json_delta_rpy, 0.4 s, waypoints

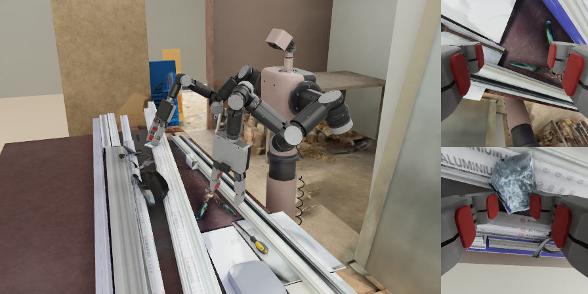R 566 -585 72, 47 7 -88, -13 99 0, 48. L 440 351 146, -2 -25 -97, 48 -85 21, 106. Camera 946 1678 866, -32 -88 -34, -94 34 0

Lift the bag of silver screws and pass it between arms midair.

{"right": {"position": {"x": 4.3, "y": -17.4, "z": -1.3}, "rotation": {"roll": 0.1, "pitch": -0.1, "yaw": -13.3}}, "left": {"position": {"x": -1.4, "y": 0.7, "z": -1.6}, "rotation": {"roll": -0.3, "pitch": 0.4, "yaw": 0.0}}}
